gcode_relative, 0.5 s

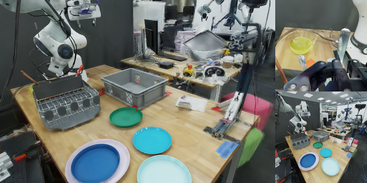R 405 611 270, -1 94 -35, 99 5 11, 14. Camera 238 -531 540, 50 75 -43, 81 -58 -5

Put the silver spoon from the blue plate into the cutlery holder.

G91 G1 X-2.5 Y11.3 Z0.2 A0.7 B1.4 C-1.3 S0.0
